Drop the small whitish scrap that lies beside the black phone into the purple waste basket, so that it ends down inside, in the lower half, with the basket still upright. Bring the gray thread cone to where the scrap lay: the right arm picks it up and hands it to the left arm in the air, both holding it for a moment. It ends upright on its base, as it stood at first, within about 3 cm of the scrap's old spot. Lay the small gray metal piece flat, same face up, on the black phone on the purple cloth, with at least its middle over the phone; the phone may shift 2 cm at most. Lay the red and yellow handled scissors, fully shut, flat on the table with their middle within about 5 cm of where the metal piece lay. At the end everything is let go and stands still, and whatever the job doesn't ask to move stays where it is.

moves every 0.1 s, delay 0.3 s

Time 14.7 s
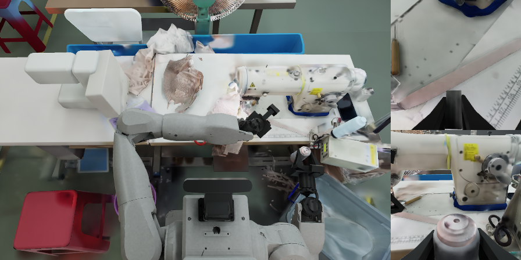C564 R604721330510498599600499490042e592787188 L568734369552568552563510423016e431701346

L397483496502503499490e394492445
L387484496502503499490e386497431
L377484496502504499490e380501416
L368486495502503499490e377505401
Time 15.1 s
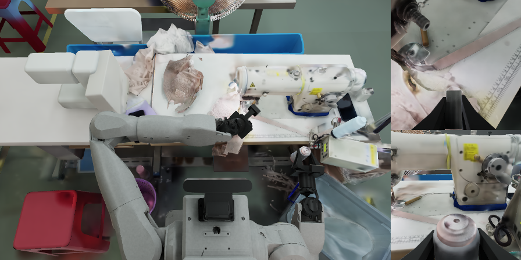C564 R604721330510498599600499490042e592787188 L548731367554568550561509422016e410696339

L358488494502503499490e375508384
L349491493502502499490e376512370
L340495492e378515355
L331499492e383518343
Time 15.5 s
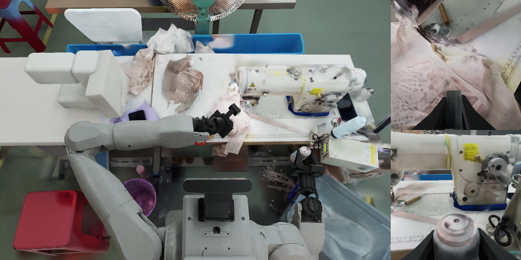C564 R604721330510498599600499490042e592787188 L529729368556567549559509420016e391697327

L323503491501499500490e390521331
L316509491501497501490e398523323
L310514491501496501490e407524316
L303518491501495501490e417523311
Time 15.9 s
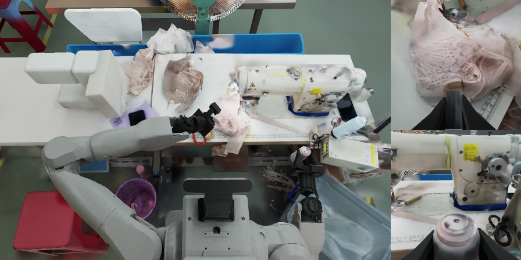C564 R604721330510498599600499490042e592787188 L510728369557566549558509419016e375698312

L297522490501494502490e427521308
L294524491501493502490e438518310
L291526490501492502490e448515313
L300526489500492503490e458511326
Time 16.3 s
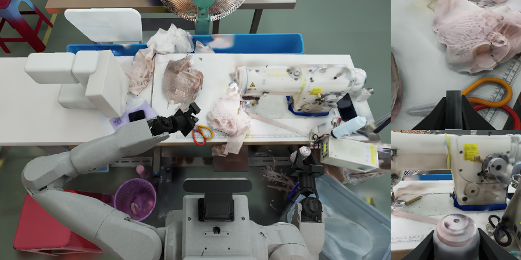C564 R604721330510498599600499490042e592787188 L490730370558565549558509419016e362701294

L309526489500492503490e467509339
L332523489500493503490e475507359
L355520488500493503490e482504381
L380516487500494503490e488502402
